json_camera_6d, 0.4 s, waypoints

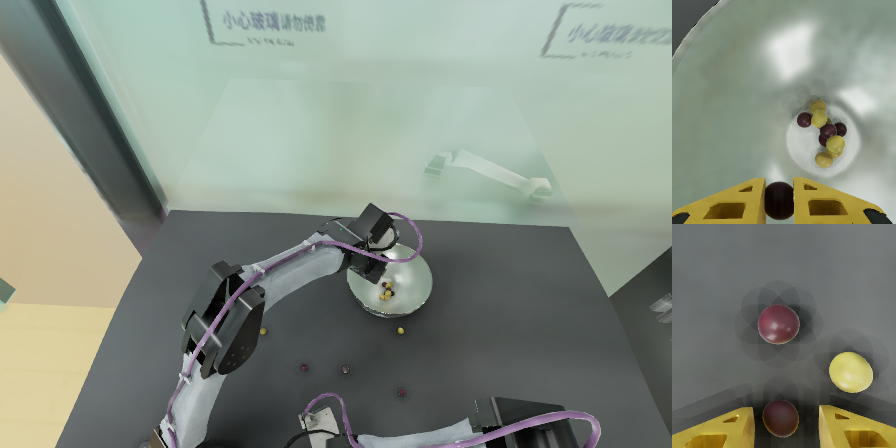R -10 463 675, -10 50 86, 91 -30 28, 23. L 90 102 850, 33 27 90, 77 47 -43, 7. Camera 826, 2 -65 -76
{"right": {"position": [-0.010, 0.463, 0.675], "rotation": [-0.400, -0.813, 0.424, 0.912, -0.304, 0.277], "gripper": 0.023}, "left": {"position": [0.090, 0.102, 0.850], "rotation": [0.543, -0.838, 0.051, 0.771, 0.473, -0.427], "gripper": 0.007}}

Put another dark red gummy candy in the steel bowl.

{"right": {"position": [-0.006, 0.463, 0.675], "rotation": [-0.415, -0.800, 0.434, 0.907, -0.323, 0.270], "gripper": 0.011}, "left": {"position": [0.148, 0.150, 0.922], "rotation": [0.546, -0.832, 0.097, 0.788, 0.471, -0.395], "gripper": 0.005}}
